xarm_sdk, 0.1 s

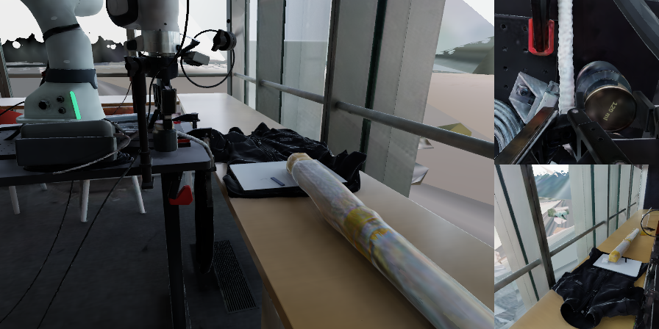R 240 -202 185, -1 1 -100, 17 -99 -1, 49. Camera 243 -1041 357, 23 92 -32, 97 -24 1
arm.set_servo_cartesian([240.0, -201.8, 185.4, -179.2, 0.3, 9.9])
arm.set_gripper_position(476)

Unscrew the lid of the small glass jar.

arm.set_servo_cartesian([244.1, -206.1, 174.3, -179.8, 0.0, 5.9])
arm.set_gripper_position(89)
